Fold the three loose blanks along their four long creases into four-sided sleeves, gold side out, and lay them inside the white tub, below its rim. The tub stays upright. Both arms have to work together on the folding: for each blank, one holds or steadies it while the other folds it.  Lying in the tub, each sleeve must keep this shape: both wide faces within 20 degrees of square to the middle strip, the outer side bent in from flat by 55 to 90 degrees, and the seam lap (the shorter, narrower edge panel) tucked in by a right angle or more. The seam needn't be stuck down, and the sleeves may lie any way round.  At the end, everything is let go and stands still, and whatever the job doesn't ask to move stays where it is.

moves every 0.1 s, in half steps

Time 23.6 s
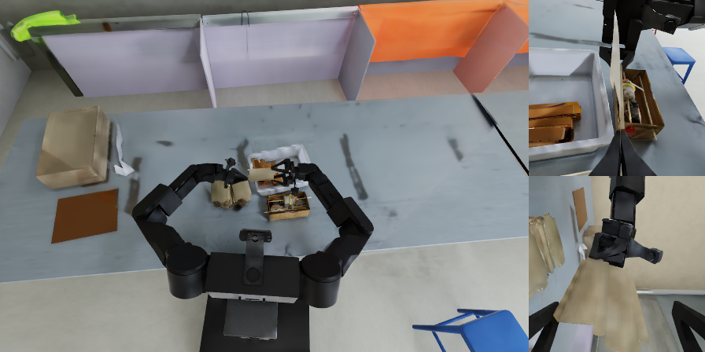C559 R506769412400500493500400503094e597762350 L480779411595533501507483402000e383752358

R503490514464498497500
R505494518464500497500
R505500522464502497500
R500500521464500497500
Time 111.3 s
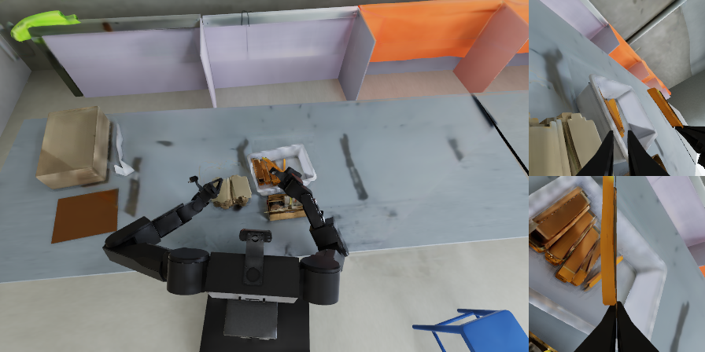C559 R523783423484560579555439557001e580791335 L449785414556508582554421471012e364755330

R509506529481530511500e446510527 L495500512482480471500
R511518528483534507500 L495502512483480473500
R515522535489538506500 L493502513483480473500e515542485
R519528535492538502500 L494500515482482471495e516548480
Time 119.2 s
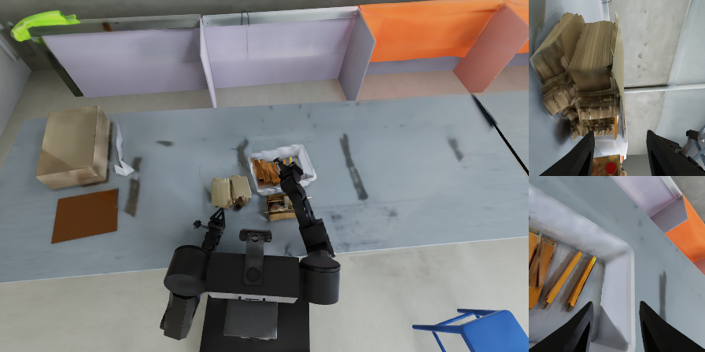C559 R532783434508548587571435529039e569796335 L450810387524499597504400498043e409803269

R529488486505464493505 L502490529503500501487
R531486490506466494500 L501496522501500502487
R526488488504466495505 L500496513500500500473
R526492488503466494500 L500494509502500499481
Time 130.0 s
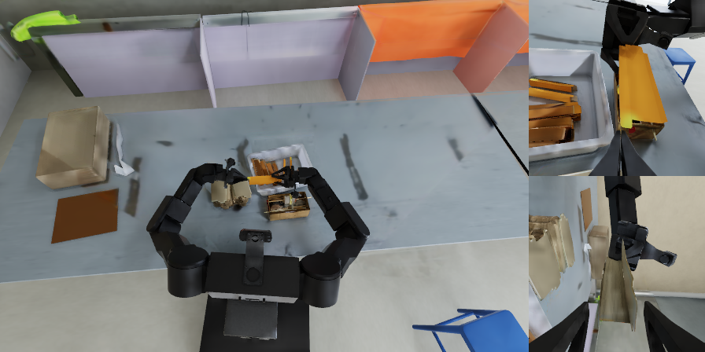C559 R507777411400501493500400496046e595769347 L480778411595532501507483402000e390771352

hold
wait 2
R522500502500512500500
R543500504498524501500
R543500495497518499500
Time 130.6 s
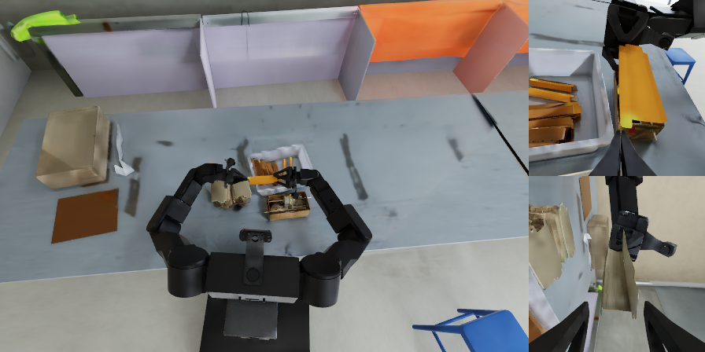C559 R511778412400501502499400496046e597770343 L480778411595532501507483402000e390771352

R530498493497522499500
R512488493501530502500
R504490475500530504500
R511496474498532501500
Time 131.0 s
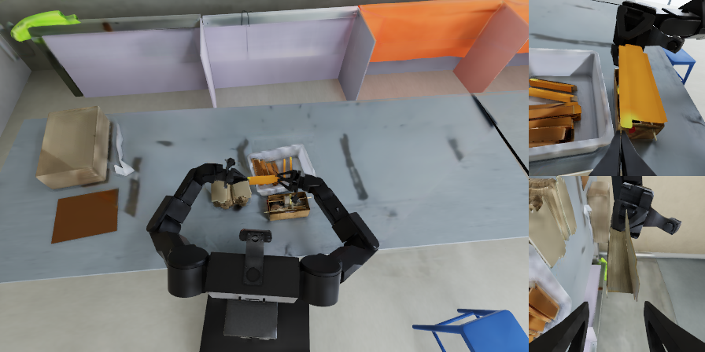C559 R514778413403501523499400498046e602771336 L480778411595532501507483402000e390771352

R507492476498532501500
R503486476501532502500
R501488477501532502500
R502492474500532500500
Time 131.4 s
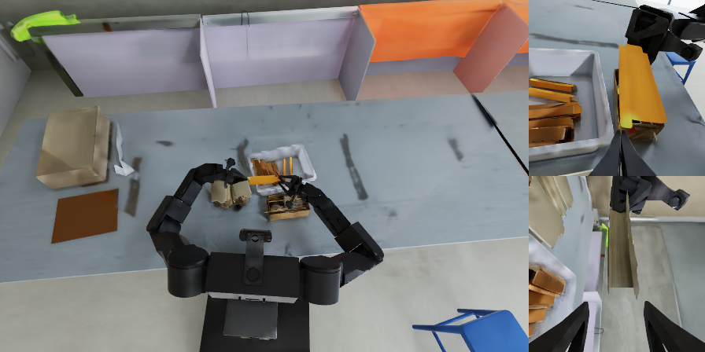C559 R515778410414501551499400500046e606774326 L480778411595532501507483402000e390771352

R503490476500532500500
R501486477501528502500
R495486487501516502500
R490486494501506502500
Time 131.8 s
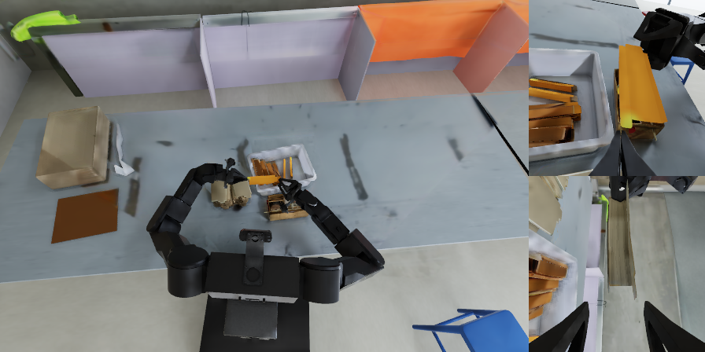C559 R516778407424502565499400502046e607777321 L480778411595532501507483402000e390771352

R491484505
R488482507
R488480507
R491482505
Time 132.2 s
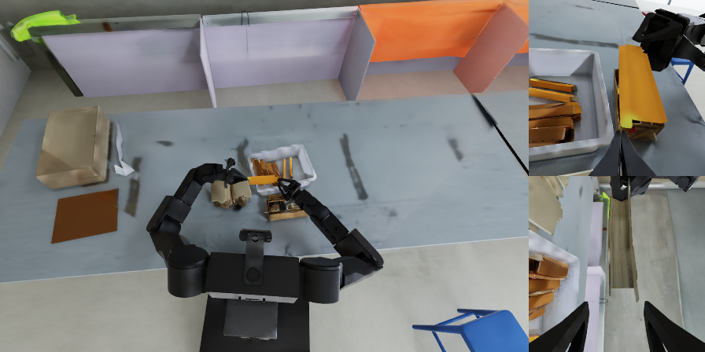C559 R515778408424502565499400503046e606777322 L480778411595532501507483402000e390771352

R496482505
R496482505
R496482505
R496484505
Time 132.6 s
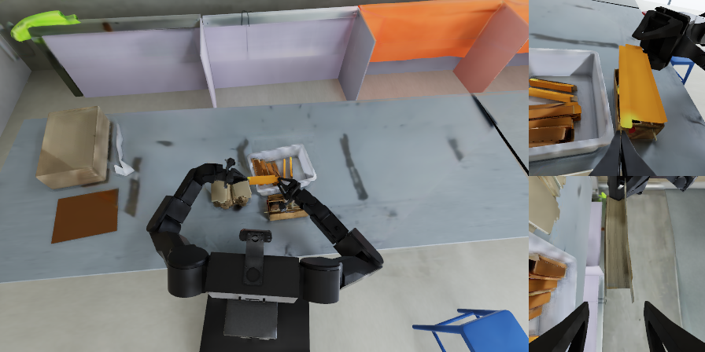C559 R514777408424502565499400502046e606777322 L480778411595532501507483402000e390771352

R496490502
R499496503
hold
hold
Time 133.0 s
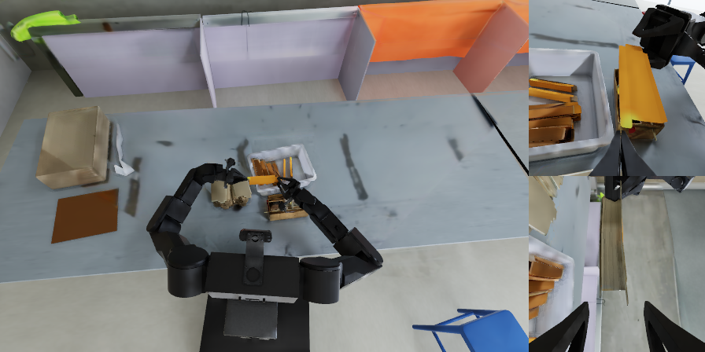C559 R514776408424501565500400501046e606777323 L480778411595532501507483402000e390771352

hold
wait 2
R497496504499500498491
R492492507499500498491
R489486506503500501490
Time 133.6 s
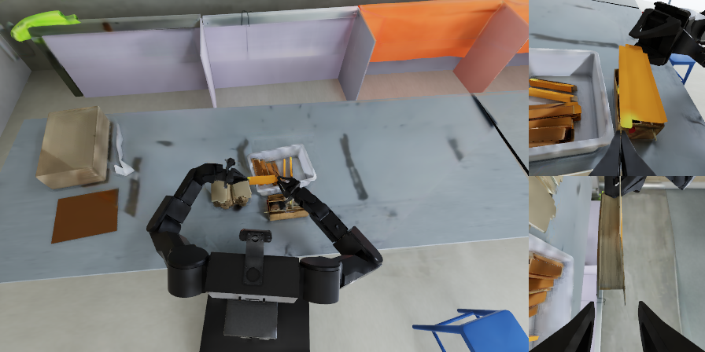C559 R514775410425502566498400501036e605777324 L480778411595532501507483402000e390771352

R486488503
R491496500
R496498500
hold
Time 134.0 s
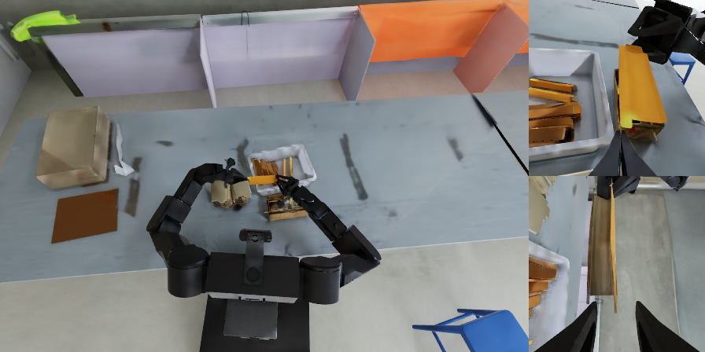C559 R512774410424501566499400500032e604777325 L480778411595532501507483402000e390771352

hold
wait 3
R499502498499500498468
R499500498500500500468
R499498498500500500483
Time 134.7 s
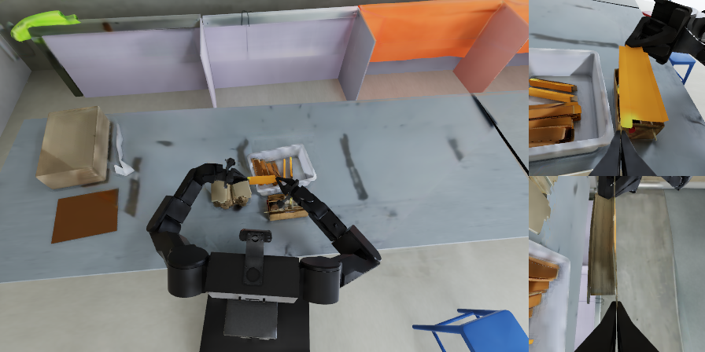C559 R513774410425501566499400501000e604777325 L480778411595532501507483402000e390771352

hold
hold
hold
L500500500500500500525
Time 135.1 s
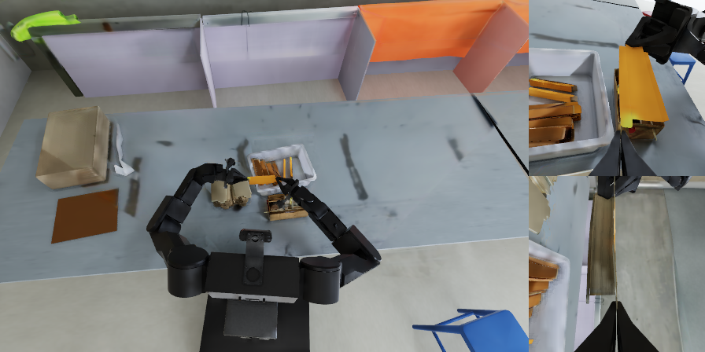C559 R512774410425501566499400500000e604777325 L480778411595532501507483402003e390771352

L500500500500500500525
L500500500500500500518
hold
hold
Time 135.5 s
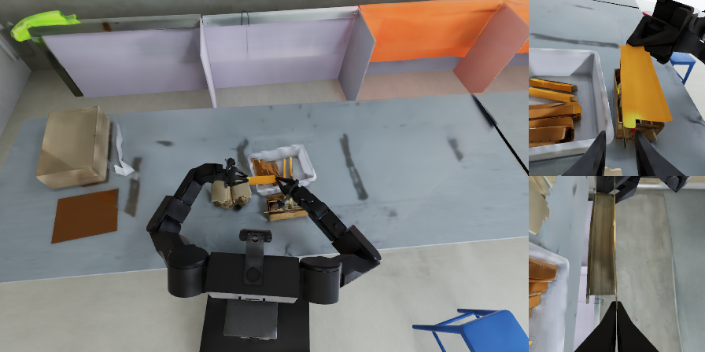C559 R512773410425501566499400500000e604777325 L480778411595532501507483402024e390771352

hold
hold
L487496500500500500520
L477492499500500500520
L476492502498498501511
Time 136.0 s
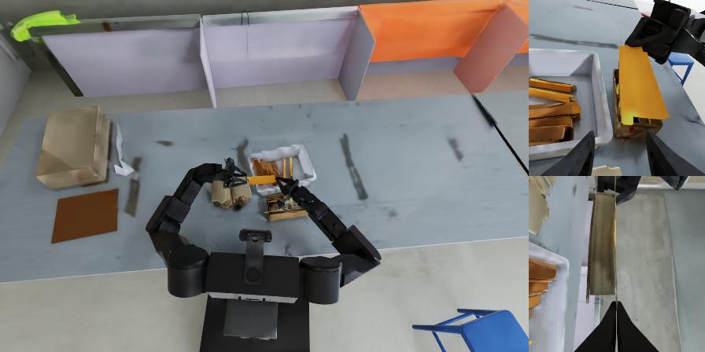C559 R512773410425501566499400500000e604777325 L478778410595532501507482402043e389771352

L479496500489498501509
L488494495480500497509
L492500493472502499508
L493506495466500500500
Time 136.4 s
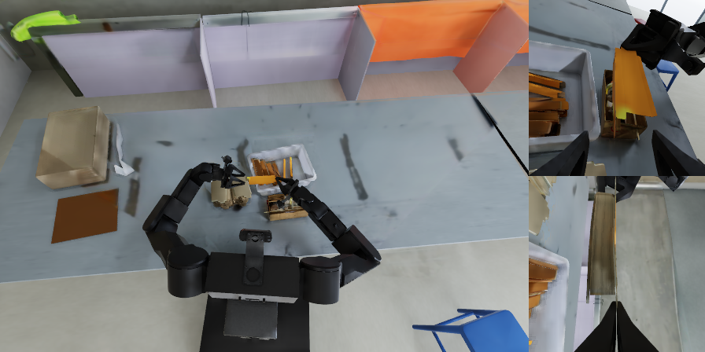C559 R512773410425501566499400500000e604777325 L477776409596529495505466406053e387768352

L495508496464500501505
L495508491463502500500
L496508493463502500506
L495508496463500500500
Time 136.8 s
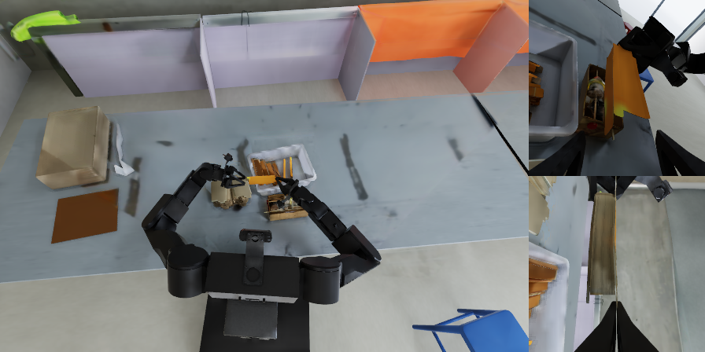C559 R512773410425501566499400500001e604777325 L477777407596524486503442419060e387767353

L496508493464500501505
L496506493463500500500
L495502496479500500500
L496502497
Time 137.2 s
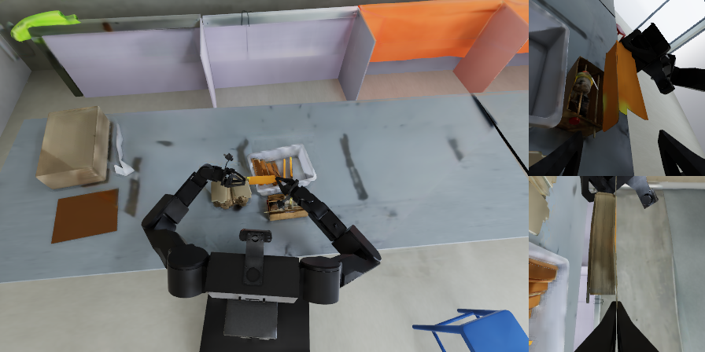C559 R512773410425501566499400500001e604777325 L477778406596520481502427432063e387766353

L495500498
L495502498
L496502500
L496500500
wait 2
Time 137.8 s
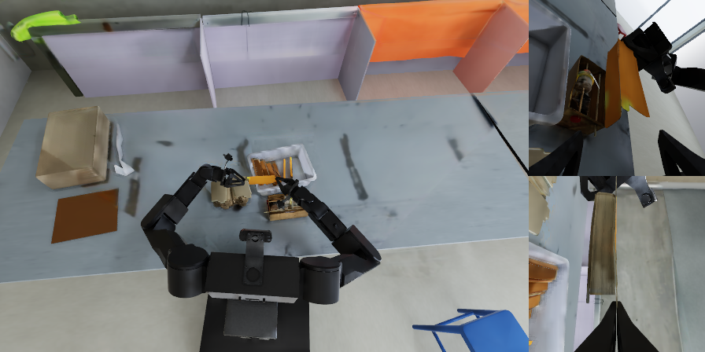C559 R512773410425501566499400500000e604777325 L477778406596521482503427432063e387766353

hold
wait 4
L517498498501502502500
L535496497502502504500
L548492497505502504500
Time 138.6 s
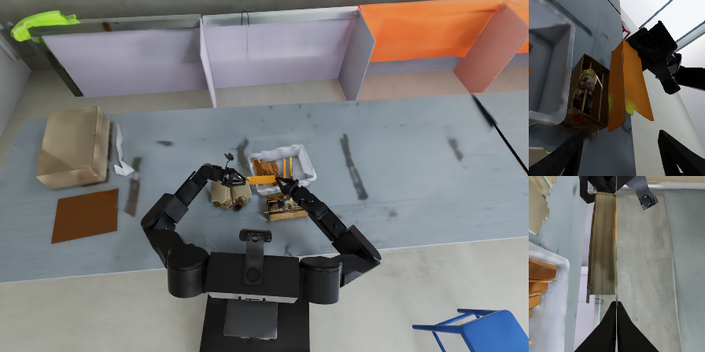C559 R512773410425501566499400500000e604777325 L478778407596524483506427432063e387765354

L560488493
L545494494
L522506499
L508510507514500501500
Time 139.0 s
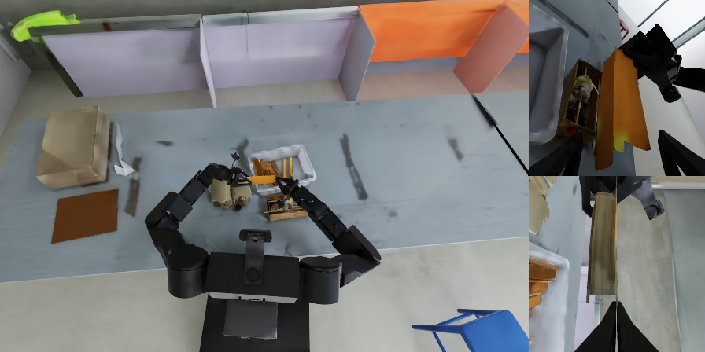C559 R512773410425501566499400500001e604777325 L484778406595525482505430429063e390766356

L507512512527498504500
L506502511532500501500
L506500511535500501500
L506496511534498500500
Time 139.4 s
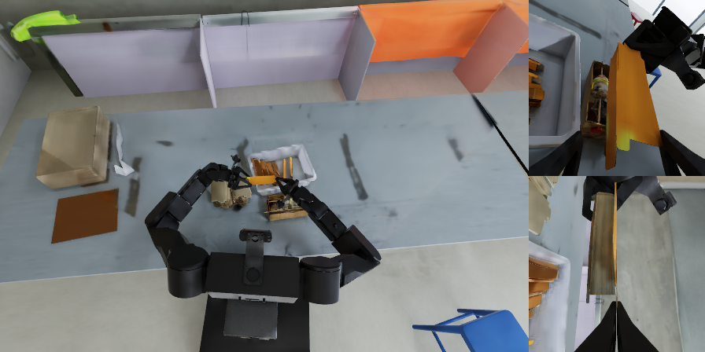C559 R512774410425502566499400501000e604777325 L484780408594533489507450414063e390766356

L507492508536498499500
L507492505536500499500
L506490503536500499500
L505492502536500499500
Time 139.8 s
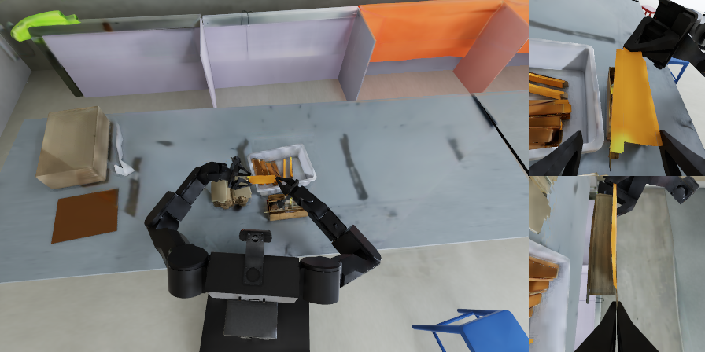C559 R512774410425502566499400501001e604777325 L484778410593537499508477403064e389767355

L506492499536500499500
L506492499536500499500
L509490495536500499500
L509490495536500499500
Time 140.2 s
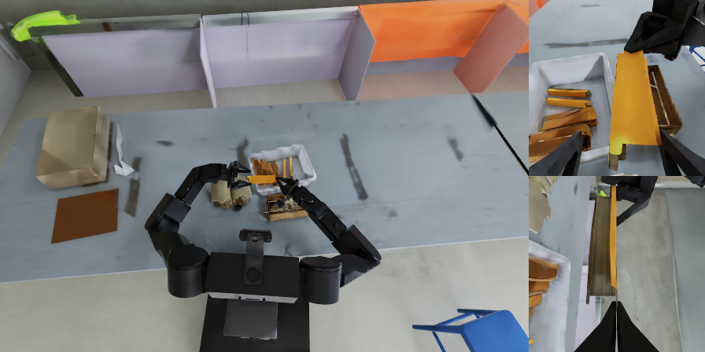C559 R512774410425502566499400501001e604777325 L484776411592539509509503400064e389769353

L510490493536502499500
L510490493536502499500
L509490491535502497500
L510488490535502497500
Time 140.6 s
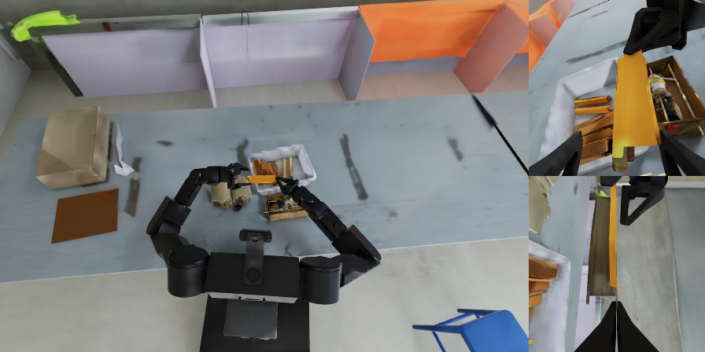C559 R512774410425502566499400501001e604777325 L484774411591537519508531405064e389773350

L510488490536500499500
L510488493526500497500
L509490495513502495500e502508495
L508494502507502496500e501500502
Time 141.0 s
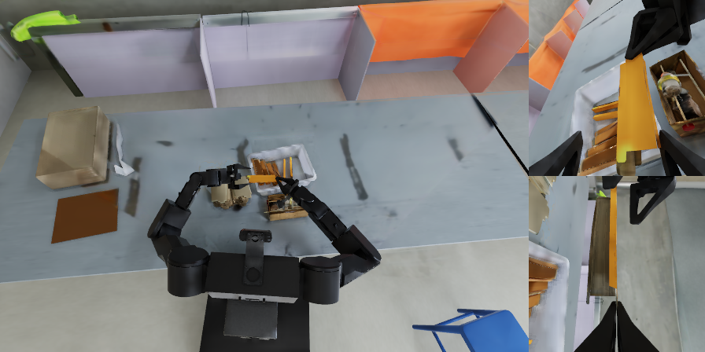C559 R512773410425501566499400500001e604777325 L484771411591532526507549413064e390775348

L505498504
L502498504
L502500504
L500500504
L500500504
L502500504
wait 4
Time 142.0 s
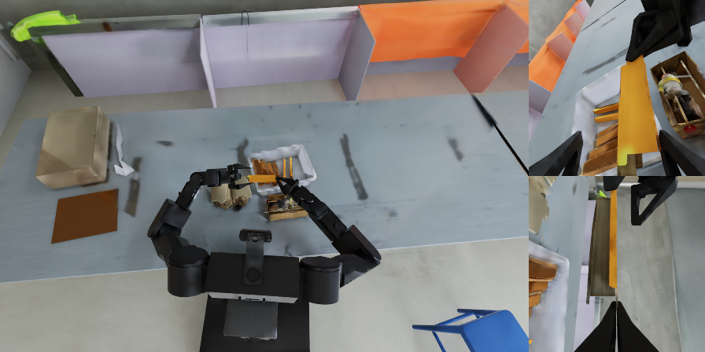C559 R512773410425501566499400500001e604777325 L485771411591531526507550414064e390775348

L501502506
L500504509
L501506511
L501506511
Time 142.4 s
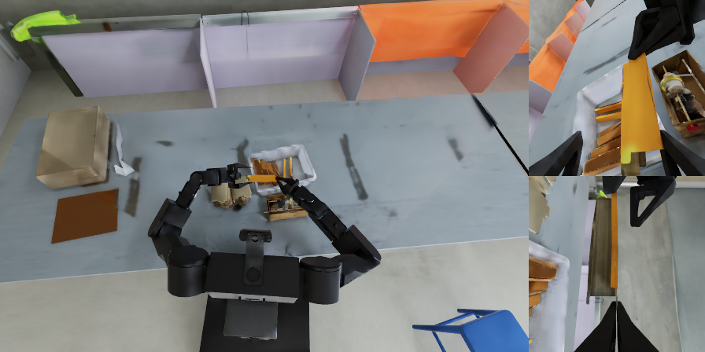C559 R512773410425501566499400500001e604777325 L484771412591531526507551414064e390775349

L503504510
L502502508
L501500506
L503500505
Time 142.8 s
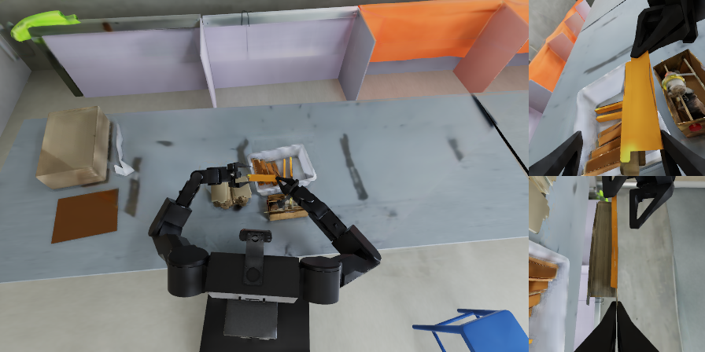C559 R512773410425501566499400500001e604777325 L484772413591531526507550414064e390775349

L502500504
hold
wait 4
L503500494497506499500
L506500485496514497500
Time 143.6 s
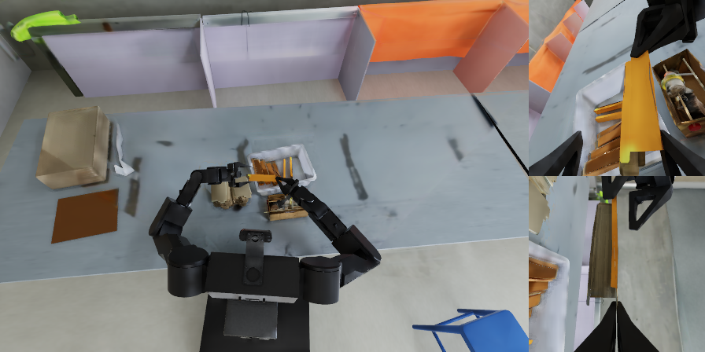C559 R512773410425501566499400500001e604777325 L485772413592531524506550413064e391774350

L506504481496518497494
L505506479496518497494
L503518485496510502500
L501526490
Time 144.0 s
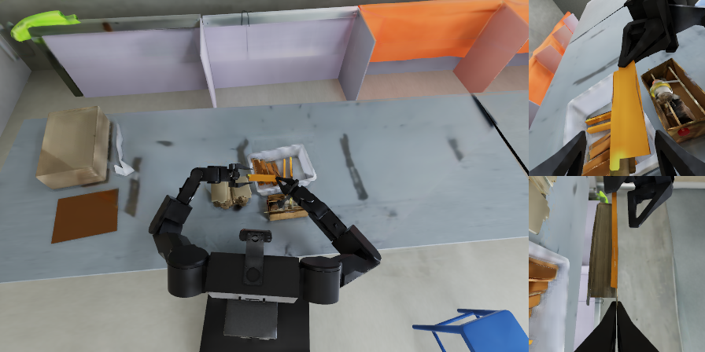C559 R512773410425501566499400500001e604777325 L485772411594530515499549413057e391773351

L501530486
L501534481
L502540478
L503540476
